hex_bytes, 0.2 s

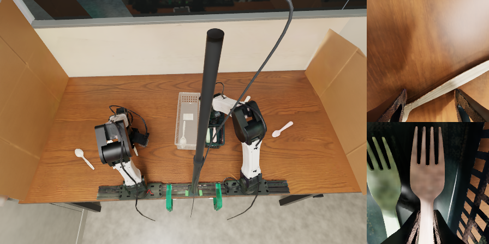R 163 962 533, 15 99 -2, 99 -15 -8, 15. L -285 971 442, 0 100 -1, -18 -1 -98, 52. Camera 985, -1 86 51, 100 1 0

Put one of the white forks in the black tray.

81180D74A80A81781CBC57F87FF7FE80B7FF802E5C
